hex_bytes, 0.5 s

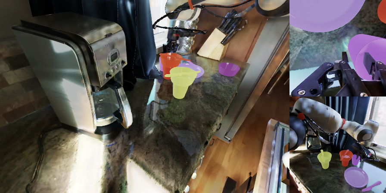R 158 351 870, -10 99 -10, -72 -14 -68, 34. Camera 428, 1 61 79, 100 -1 0

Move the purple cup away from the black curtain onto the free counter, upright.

8017FC80280180C808FFF
